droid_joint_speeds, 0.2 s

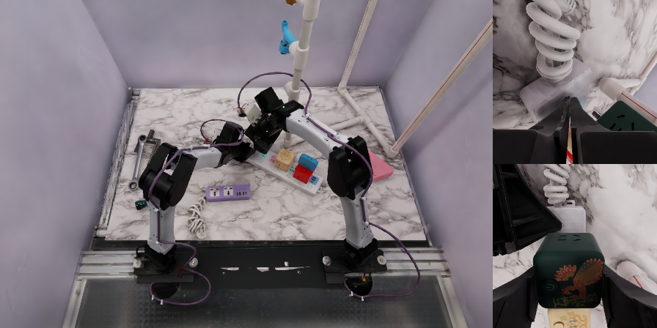R joints 33 123 108 -48 -8 -22, 410 -24 104, 28 36 -89, 83 -55 4, 58. L joints -30 115 65 3 2 -90, 412 22 42, 58 -37 -73, 62 -38 68, 0. Camera -168 44 968, 49 0 -87, -1 -100 0

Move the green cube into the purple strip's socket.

[-0.01, 0.14, 0.36, -0.32, 0.01, 0.03, 0.80, 0.00, 0.00, -0.01, 0.02, -0.01, 0.00, 1.00]
